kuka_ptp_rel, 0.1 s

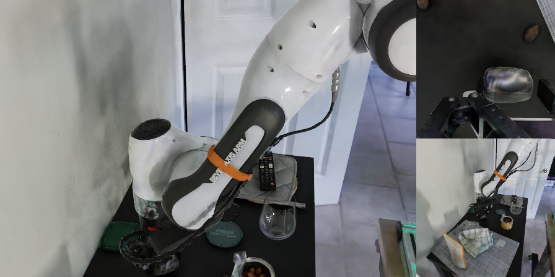R joints -5 32 6 -115 -5 147 45, 604 9 38, -1 1 -100, 65 76 0, 67. Camera 378 588 785, 18 -80 -57, -98 -21 0

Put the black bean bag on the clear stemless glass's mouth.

PTP_REL {A1 -0.15, A2 0.05, A3 0.12, A4 0.07, A5 0.08, A6 -0.04, A7 -0.14}
GRIP(25.7)
